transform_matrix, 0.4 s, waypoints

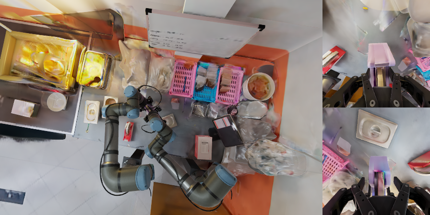R 495 186 176, 24 18 -95, -76 64 -7, 88. L 525 220 162, -19 -33 -93, 76 -64 7, 59. Camera 469 109 1449, 5 1 -100, 16 -99 0
right matrix: -0.601 -0.763 0.237 0.495 -0.744 0.643 0.181 0.186 -0.291 -0.067 -0.954 0.176; gripper: 0.088
left matrix: 0.619 0.761 -0.193 0.525 0.691 -0.645 -0.327 0.220 -0.373 0.069 -0.925 0.162; gripper: 0.059

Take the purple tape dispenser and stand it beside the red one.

right matrix: -0.638 -0.733 0.235 0.489 -0.712 0.678 0.182 0.170 -0.293 -0.051 -0.955 0.268
left matrix: 0.620 0.761 -0.192 0.525 0.690 -0.645 -0.328 0.220 -0.373 0.071 -0.925 0.162; gripper: 0.019
